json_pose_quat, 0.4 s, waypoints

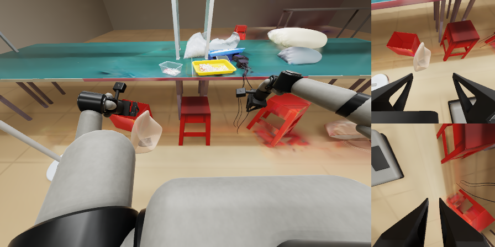R 553 -275 14, 20 11 -97, 96 -23 17, 21. L 539 355 42, 71 -7 -70, -15 -99 -5, 89. Base. Camera 63 63 424, 69 0 -72, -1 -100 -2
{"right": {"position": [0.553, -0.275, 0.014], "rotation": [0.016, 0.775, 0.621, 0.113], "gripper": 0.021}, "left": {"position": [0.539, 0.355, 0.042], "rotation": [0.007, 0.918, -0.079, 0.388], "gripper": 0.089}, "base": [0.000, 0.000, 0.000]}

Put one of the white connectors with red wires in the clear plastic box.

{"right": {"position": [0.541, -0.285, 0.091], "rotation": [0.001, 0.659, 0.752, -0.001], "gripper": 0.022}, "left": {"position": [0.520, 0.378, 0.130], "rotation": [0.036, 0.917, -0.100, 0.384]}}
